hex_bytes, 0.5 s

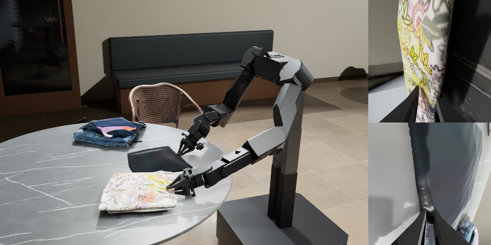R -21 818 1791, -65 68 -33, -62 -73 -29, 9. L -57 794 1392, -94 32 -12, 32 95 3, 20. Base. Camera 837, 0 34 94, 100 0 0

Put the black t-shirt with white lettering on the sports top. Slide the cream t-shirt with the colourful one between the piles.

80D85E7B481A7EF7ECFFF8167D780D8387EF80DFFF800800800
